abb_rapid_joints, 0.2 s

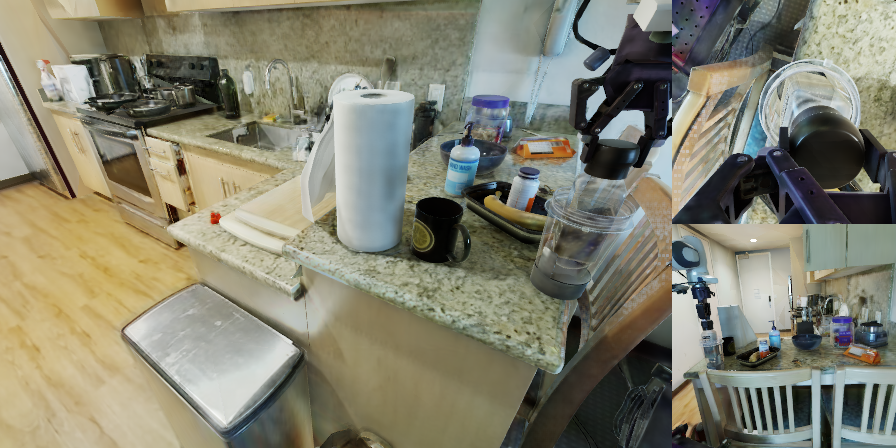R joints 5 -32 2 -134 2 101 61, 376 54 227, -2 1 -100, 82 57 -1, 53. Camera 266 594 381, 69 -51 -52, -60 -80 -2
MoveAbsJ [5.3,-32.5,2.0,-134.0,1.6,101.3,60.9], vmax, fine, tool0;
g_MoveTo 52.8;

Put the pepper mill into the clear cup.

MoveAbsJ [5.0,-33.2,2.4,-134.8,1.4,101.9,61.0], vmax, fine, tool0;
g_MoveTo 12.3;
